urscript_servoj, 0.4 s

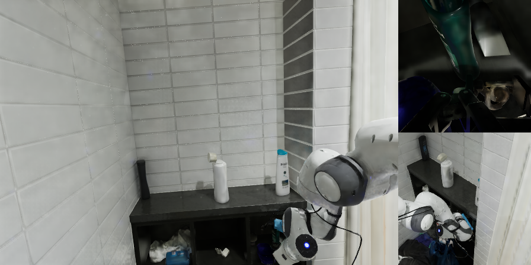R joints -14 93 -9 -57 -149 162 3, 665 -267 25, 62 -43 -66, -67 -72 -16, 49. Camera 79 439 738, 89 -44 -13, -45 -89 -7
servoj([-0.2514, 1.6313, -0.1610, -0.9879, -2.6011, 2.8296, 0.0449])
rq_move(114)

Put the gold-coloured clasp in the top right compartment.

servoj([-0.2626, 1.6402, -0.1533, -0.9741, -2.5995, 2.8316, 0.0321])
rq_move(230)
